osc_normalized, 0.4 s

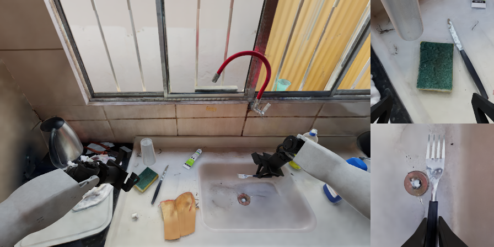R 639 -273 141, 0 42 -91, 100 1 0, 13. L 584 285 216, 53 -35 -77, -54 -84 0, 89. Base. Camera 154 62 843, 77 0 -64, 0 -100 0

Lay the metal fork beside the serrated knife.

[0.000, -0.004, 0.016, 0.002, 0.004, 0.001, 1.00, -0.093, -0.003, -0.054, 0.009, 0.061, -0.076, -1.00, 0.000, 0.000, 0.000]
